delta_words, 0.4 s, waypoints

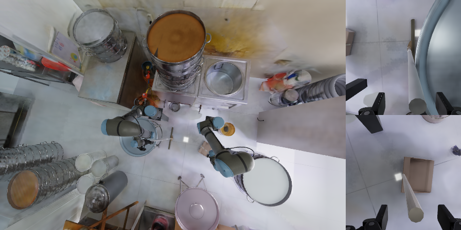R 373 1371 -364, 9 99 10, 89 -3 -45, 66. L -408 1293 -181, 29 96 -6, -94 29 18, 67. Camera 1318, -9 99 13, 100 9 0

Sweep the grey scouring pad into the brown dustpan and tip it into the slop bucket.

R up 27 away 1 tipaway 0 open 1 L left 7 up 25 away 1 tipaway 0 open 1
